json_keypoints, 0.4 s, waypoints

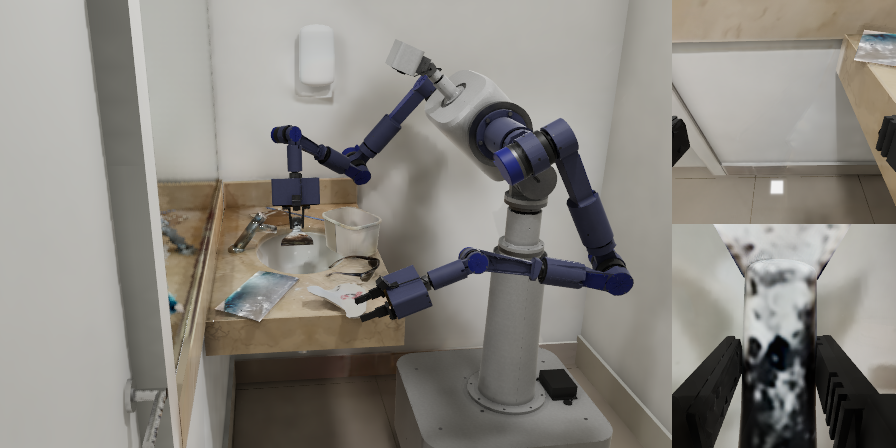R 504 -175 81, 0 23 -97, 100 -1 0, 30. L 379 430 91, 93 1 -36, 1 -100 -1, 82. Camera 581 1776 794, -10 -93 -34, -99 10 0
{"right": {"points": [504.2, -202.7, 198.2, 479.1, -175.1, 81.5, 528.9, -175.6, 81.3]}, "left": {"points": [266.5, 428.3, 133.7, 378.9, 378.5, 90.2, 378.3, 480.5, 91.6]}}

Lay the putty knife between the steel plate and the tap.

{"right": {"points": [531.7, -120.9, 198.5, 527.0, -90.2, 82.1, 546.7, -93.5, 82.2]}, "left": {"points": [266.8, 428.1, 133.9, 379.2, 378.3, 90.5, 378.7, 480.3, 92.0]}}
